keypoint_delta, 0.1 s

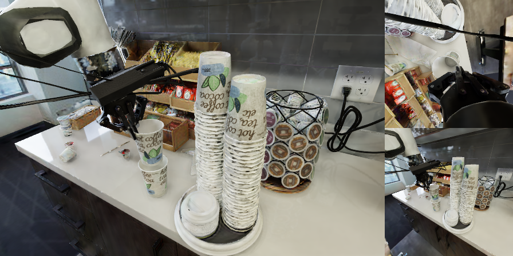R -161 270 479, 17 98 14, -75 22 -63, 6. Camera 495, -2 48 88, 100 4 0

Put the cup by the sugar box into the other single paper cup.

R502542500497500499504498505
